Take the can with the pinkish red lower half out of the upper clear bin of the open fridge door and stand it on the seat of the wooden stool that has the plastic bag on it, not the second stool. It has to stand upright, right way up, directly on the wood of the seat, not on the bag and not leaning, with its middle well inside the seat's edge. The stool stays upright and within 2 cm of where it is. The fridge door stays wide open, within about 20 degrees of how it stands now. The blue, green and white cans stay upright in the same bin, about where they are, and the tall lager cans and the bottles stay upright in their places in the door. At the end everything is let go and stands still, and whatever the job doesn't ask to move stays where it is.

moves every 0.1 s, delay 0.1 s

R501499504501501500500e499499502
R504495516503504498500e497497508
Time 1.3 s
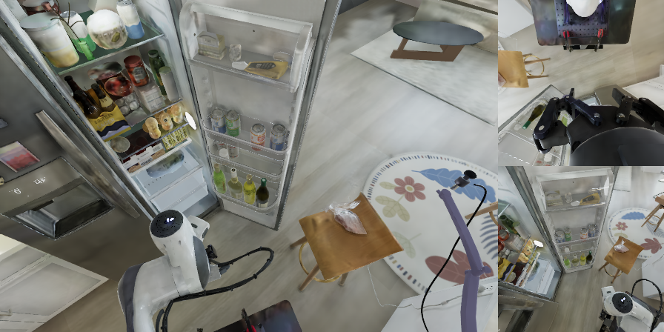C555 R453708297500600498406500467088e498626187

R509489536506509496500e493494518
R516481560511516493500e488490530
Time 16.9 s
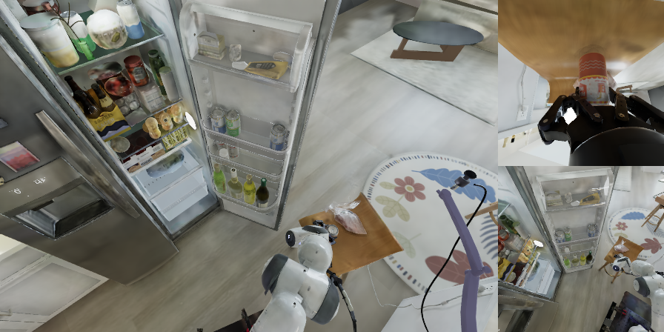C555 R608811365575558530463499593067e532686279

R500495502
R499496501
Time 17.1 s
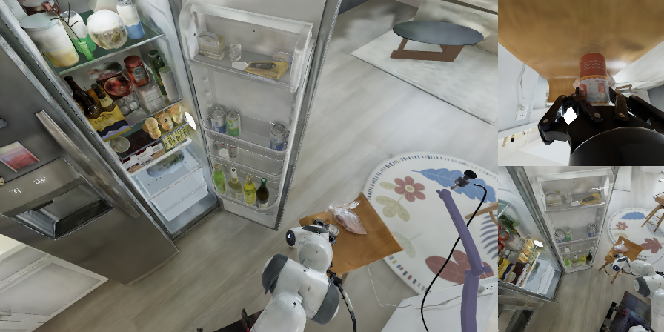C555 R608811366576558531463499593067e531686279

R500497500
R500497499
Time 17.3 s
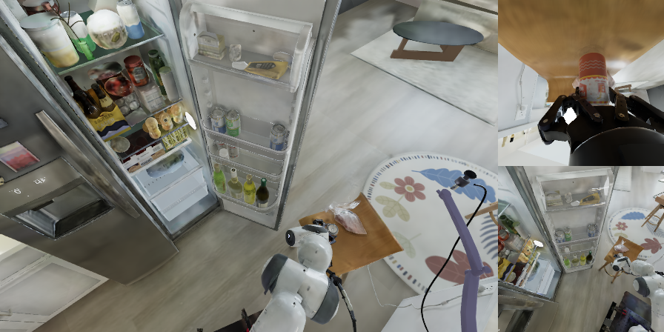C555 R608811366576558531462499593067e531686279

R501498499
R501501498
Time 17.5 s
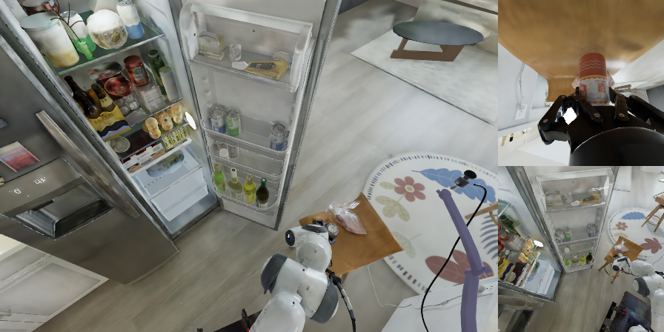C555 R608810366576557531462500593067e531686279

R501504498
R500506499
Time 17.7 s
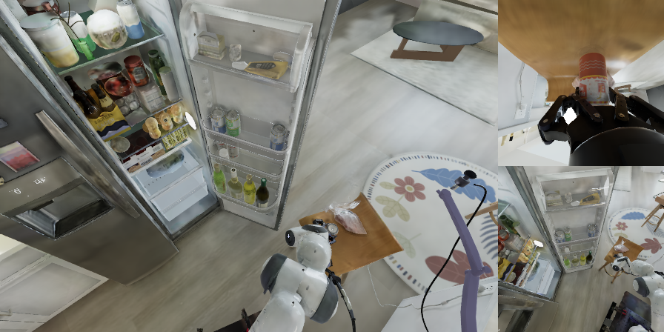C555 R608810366576557531462500593067e531686279

R500509499
R499512499
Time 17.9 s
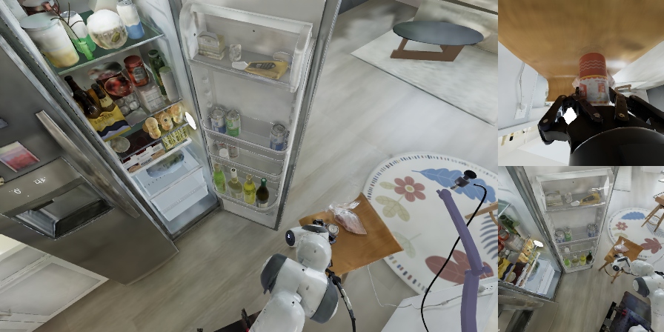C555 R608810366576557531462500593067e531686279

R499513499
R500515500
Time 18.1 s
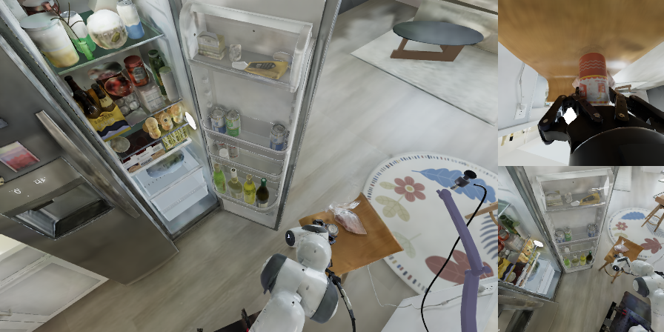C555 R608811366576557531462500593067e531686279

R501515501
R501514502
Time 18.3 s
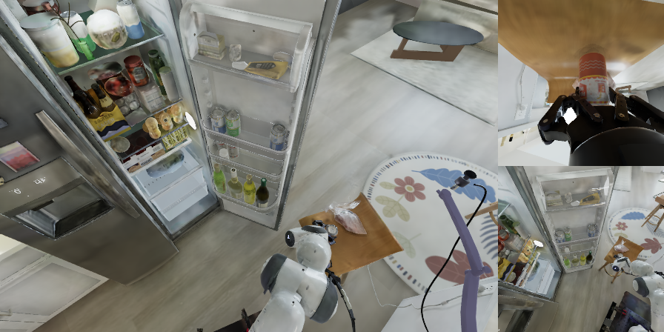C555 R608812365576558531462501592067e531687279

R502515503
R502515503
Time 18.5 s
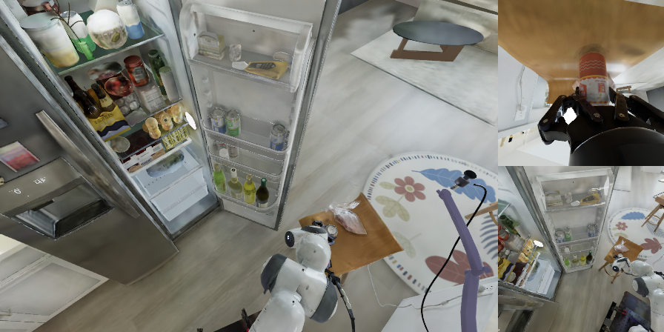C555 R608814365576558531462501592067e531688279

R502514503
R502515502
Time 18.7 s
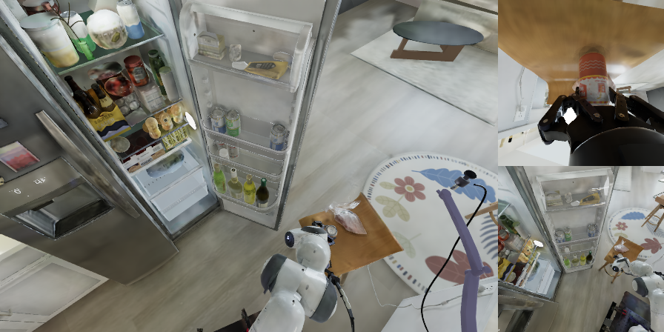C555 R608815365576558531462501592067e531689280

R502515502
R502515502e507515498
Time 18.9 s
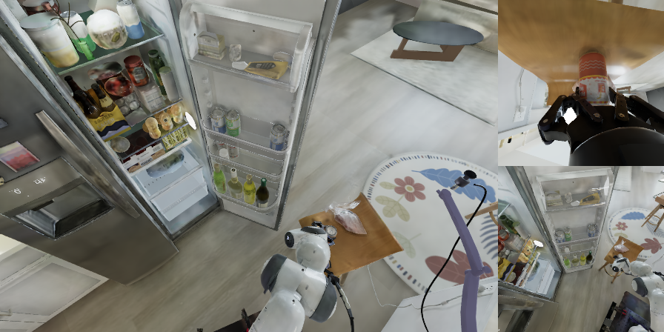C555 R608816365576558531462501592067e531690280

R502517501e507517498
R501520500
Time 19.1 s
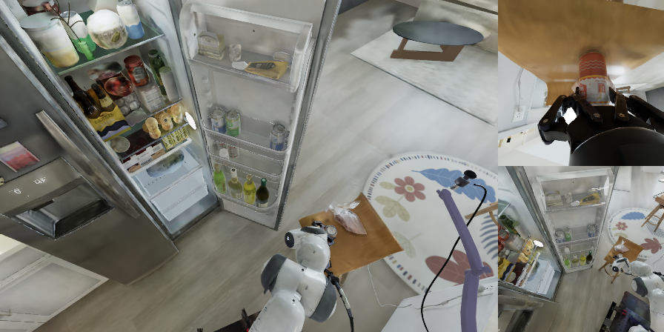C555 R608816366576557531461501592067e531690280

R501521499
R500524498501503501490
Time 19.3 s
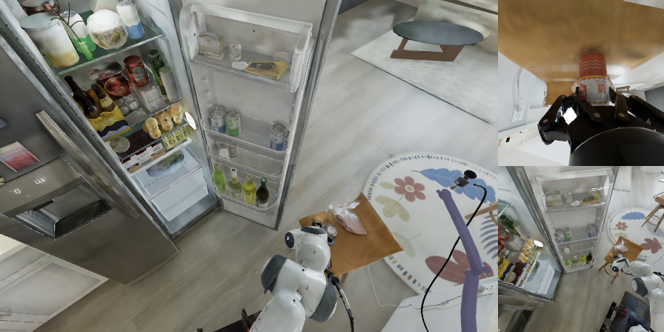C555 R608816366576557532460502592067e531691280

R500500500500500500490
R500500500
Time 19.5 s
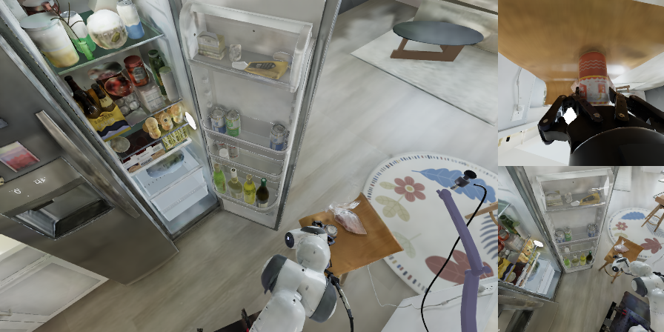C555 R609816367576556532460502592067e531691280

hold
hold
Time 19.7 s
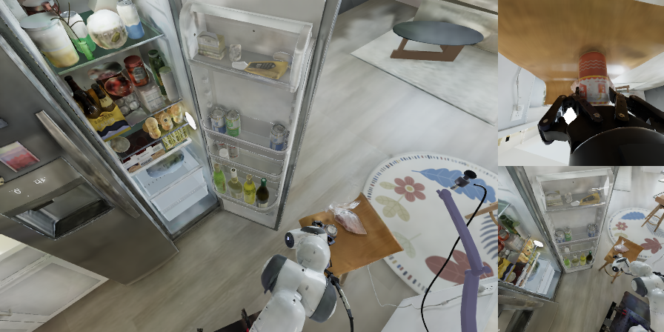C555 R609816367576556532460502592067e531691280

R500500499500500500522
R500500499500501500522
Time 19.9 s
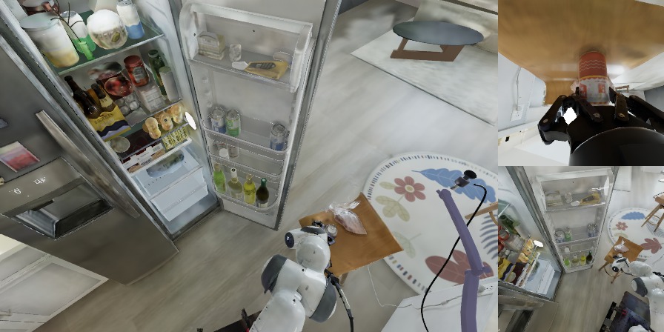C555 R609816367576556532460502592067e532691280

R500500498500501500522
R500502497500501500514
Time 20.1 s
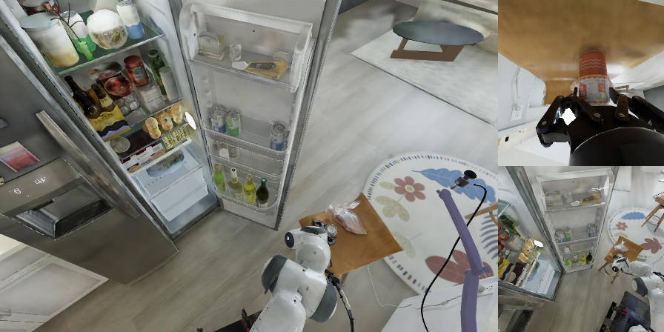C555 R609815367576556533460501592078e532691279

R499505496499501501505
R498506495
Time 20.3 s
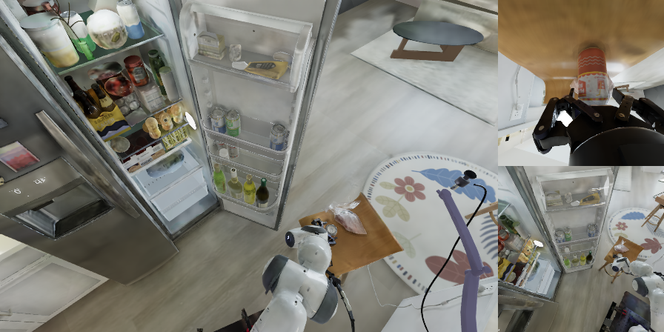C555 R609814368576556533460501592088e532691279

R498506496
R498506496
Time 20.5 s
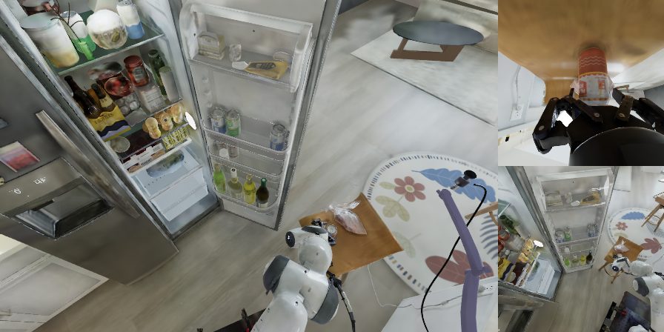C555 R609815367576556532460501592088e533691279

R498505497
R499504498
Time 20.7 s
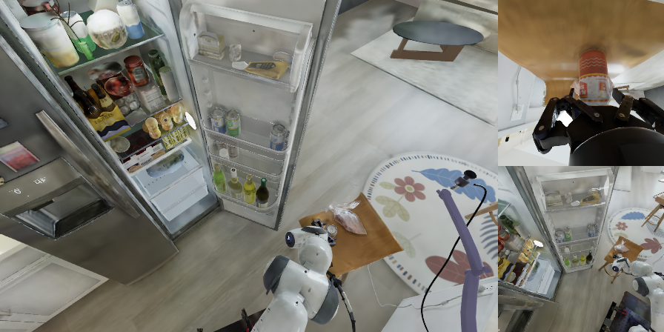C555 R609815367576557532460502592088e533691279

R500502500
hold
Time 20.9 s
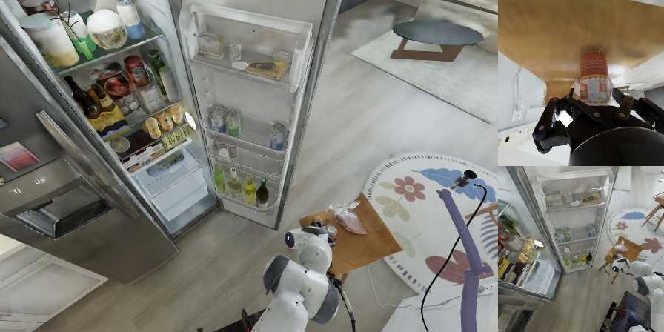C555 R609816367576557532460502592088e533691279

R494495498
R488489495
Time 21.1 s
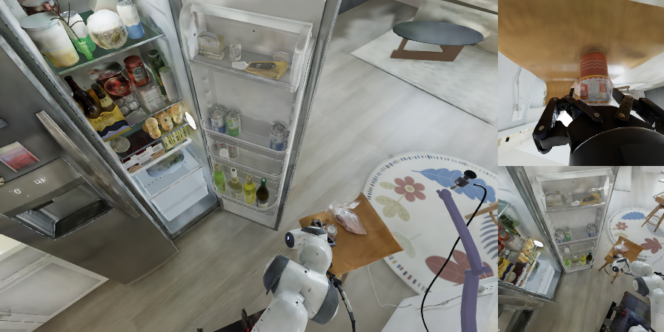C555 R609816366576557532460502592088e533691279

R475477490
R465464485
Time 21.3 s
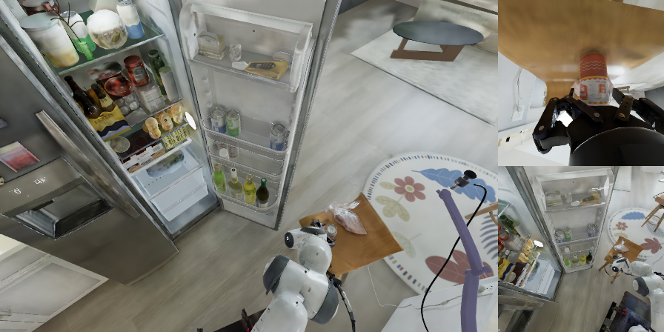C555 R607816366576557531460502592088e532690279

R457453481
R454447477
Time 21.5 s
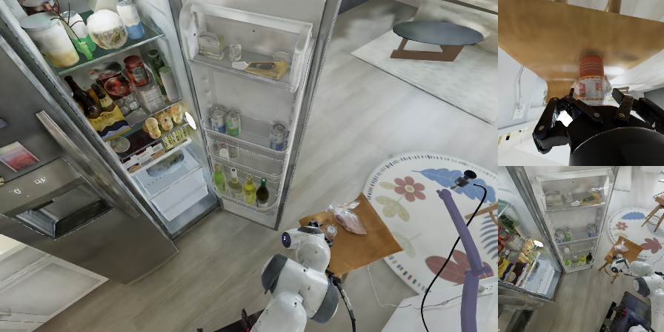C555 R603813365576557531460503591088e531685279

R459451476
R466458475e485446484
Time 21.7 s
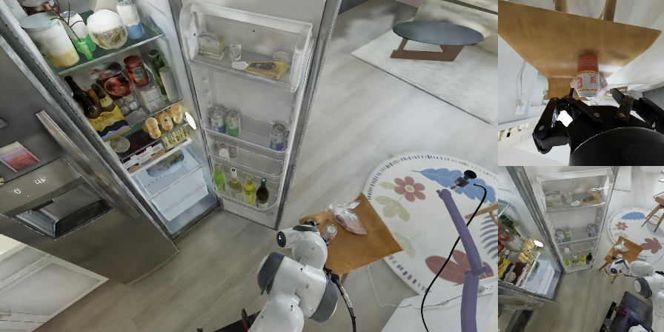C555 R597807364576557532459503591088e528678278

R479470479e492462486
R489481483502502500500
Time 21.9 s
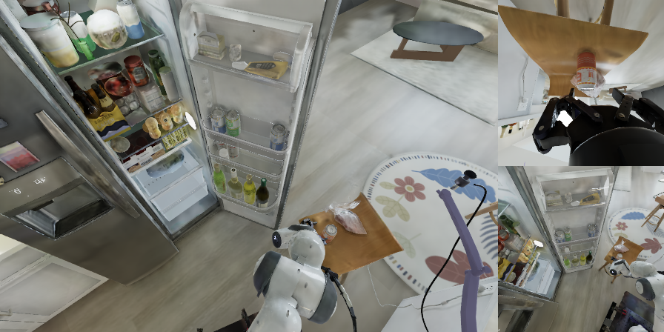C555 R592802362576557532459504591088e525671277

R496489487502502501500
R500493490503502501500
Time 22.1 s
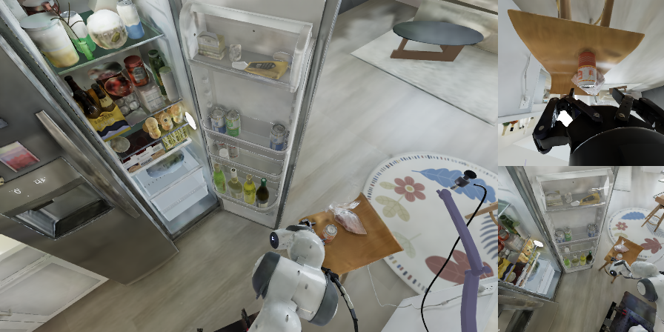C555 R590800361576557532459504591088e525668276

R500494494503502501500
R500493496503502501500
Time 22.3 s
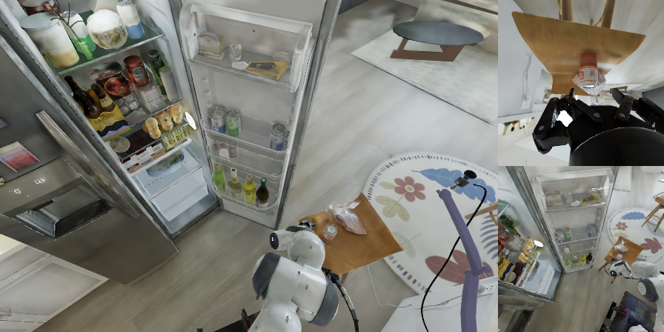C555 R590800359576557531459504591088e525668275

R499493498
R499494499
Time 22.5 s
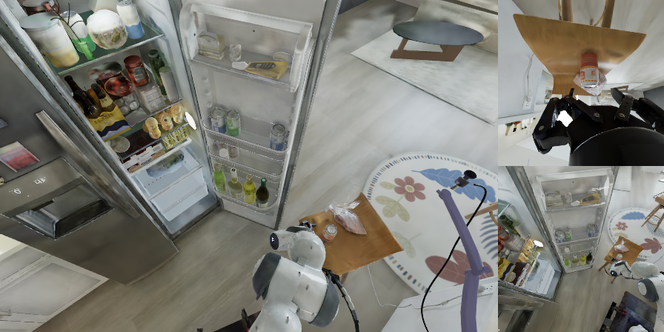C555 R590799359576557531460503592088e525667275

R500496499
hold
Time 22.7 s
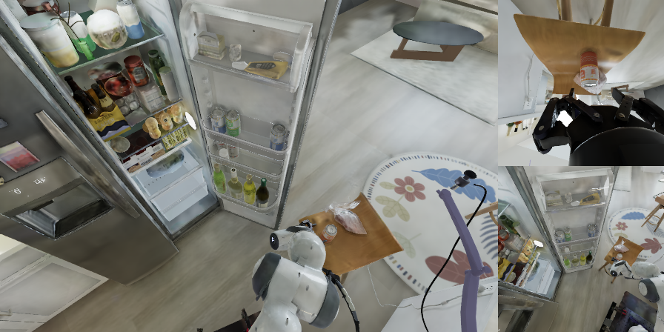C555 R590798359576557531461502592088e525666275

hold
R500502501
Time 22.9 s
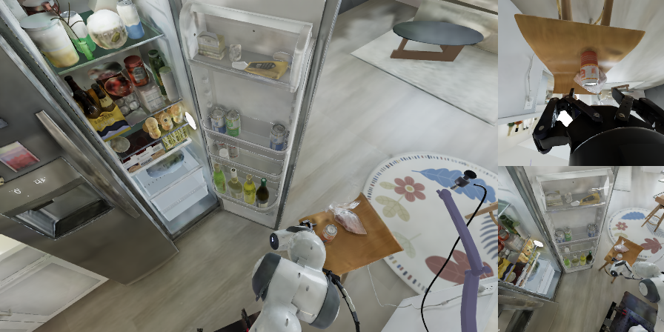C555 R590798358576557531461502592088e525666274

R500502502
R500501502
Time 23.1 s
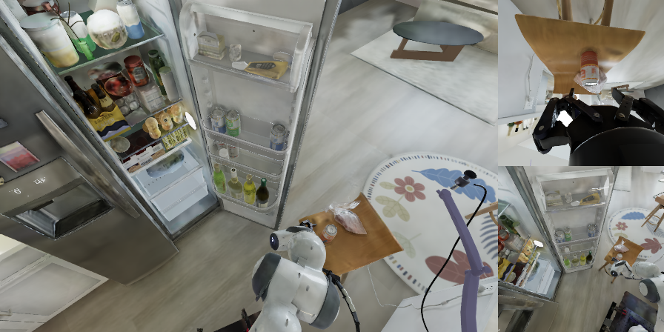C555 R590798358576557531461502592088e525666274

R500501502
R500501502
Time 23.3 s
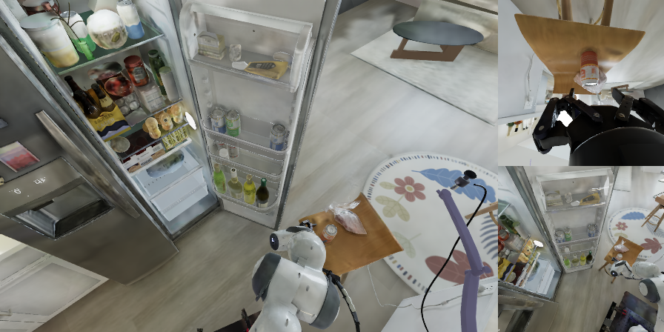C555 R590798358576557531461502592088e525666274

R501502502
R501502501
R501502501
R501502501
R501502501
R501502501
R501502501
R501502501
R501502501
R501501501
R501501502
R501500502
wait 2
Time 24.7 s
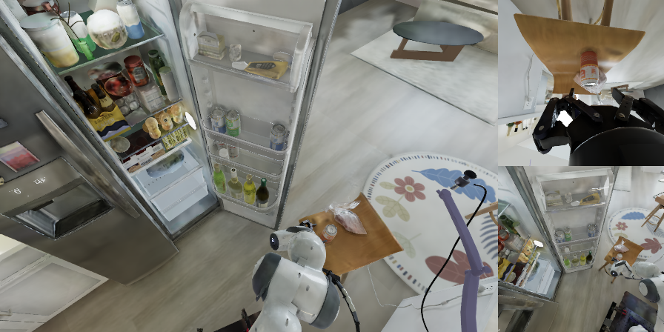C555 R590798358576557531461502592088e525666274

hold
hold
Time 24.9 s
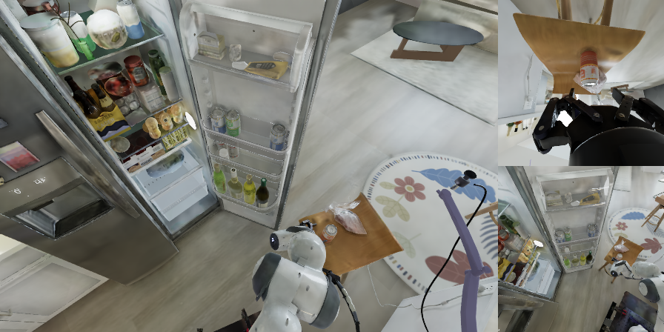C555 R590798359576557531461502592088e525666275

hold
hold
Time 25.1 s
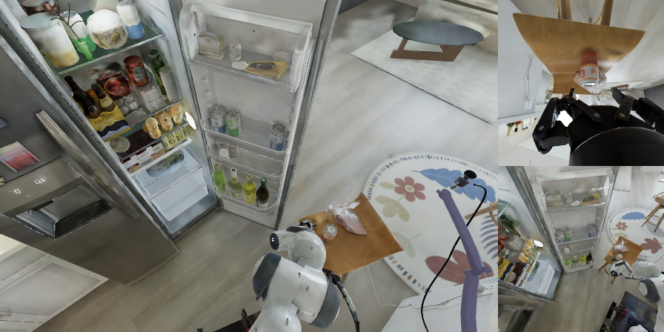C555 R590798359576557531461502592088e525666275

hold
